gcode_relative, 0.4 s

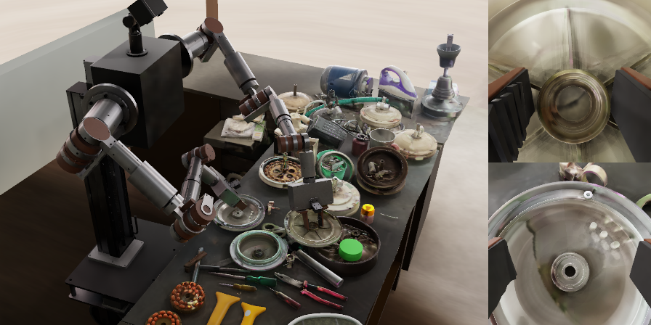R 317 -23 87, 44 44 -78, 71 -70 0, 72. L 610 -69 98, 27 -38 -89, -77 -64 4, 44. Camera 872 -1471 1313, -28 77 -56, 94 34 0

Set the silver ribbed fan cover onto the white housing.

T1 G91 G1 X0.0 Y0.0 Z0.0 A0.0 B0.0 C0.0 S71.9
T2 G91 G1 X-1.5 Y-1.8 Z17.8 A0.0 B0.0 C0.0 S26.2
